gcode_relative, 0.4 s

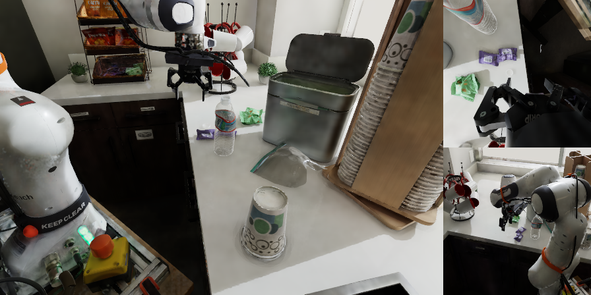R 472 15 119, -1 7 -100, -58 81 7, 89. Camera -64 -502 407, 68 48 -55, 58 -81 0

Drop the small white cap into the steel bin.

G91 G1 X22.1 Y-12.6 Z-31.0 A-1.8 B-0.2 C4.4 S88.5
